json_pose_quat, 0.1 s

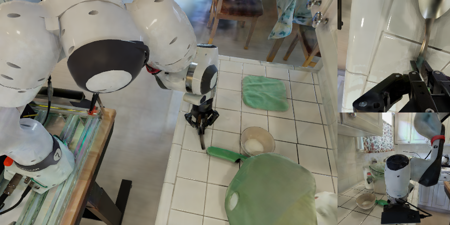R 484 241 20, 9 -37 -92, 96 29 -2, 13. Camera 427 -226 831, -9 55 -83, 99 16 0
{"arm": {"position": [0.484, 0.241, 0.020], "rotation": [0.149, 0.581, 0.790, -0.125], "gripper": 0.013}}

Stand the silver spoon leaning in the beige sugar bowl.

{"arm": {"position": [0.483, 0.246, 0.030], "rotation": [0.147, 0.581, 0.791, -0.122], "gripper": 0.000}}
